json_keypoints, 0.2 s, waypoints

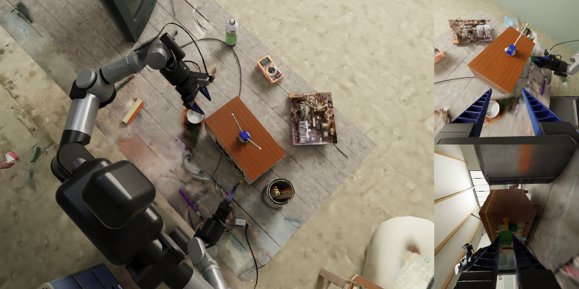R 354 -217 100, 98 19 2, 2 0 -100, 27. L 481 80 250, 10 -74 -66, -88 -38 29, 70. Camera 210 -256 1451, 15 16 -97, 70 -71 -1
{"right": {"points": [236.4, -240.3, 97.5, 353.6, -217.1, 123.5, 354.5, -216.9, 76.1]}, "left": {"points": [469.2, 168.8, 329.6, 441.8, 62.8, 263.1, 520.6, 97.1, 236.6]}}

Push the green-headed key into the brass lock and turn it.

{"right": {"points": [247.4, -241.6, 98.3, 364.9, -218.5, 110.8, 365.4, -218.4, 90.8]}, "left": {"points": [469.1, 168.5, 329.8, 441.8, 62.5, 263.3, 520.3, 96.8, 236.9]}}
